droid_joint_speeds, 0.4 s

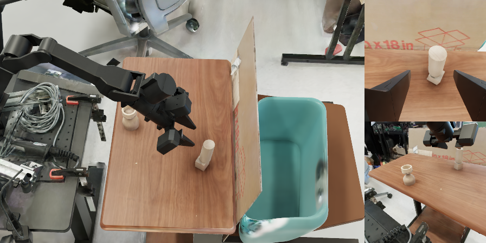R joints -6 121 92 -13 0 -8, 575 -57 108, 74 -8 -67, 0 -99 11, 55. Camera 610 -819 1195, -5 59 -80, 100 8 0

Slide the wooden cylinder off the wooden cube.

[-0.03, 0.07, 0.06, 0.05, 0.01, -0.02, 0.35]
